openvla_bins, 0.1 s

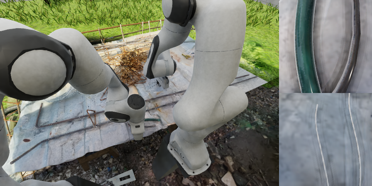R 143 -70 948, 4 66 75, -38 -68 62, 16. L -20 180 753, -2 52 85, 14 85 -51, 37. Camera 708, 1 -63 -77

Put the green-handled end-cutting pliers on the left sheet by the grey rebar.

128 128 128 128 128 128 33 128 128 128 128 128 128 100
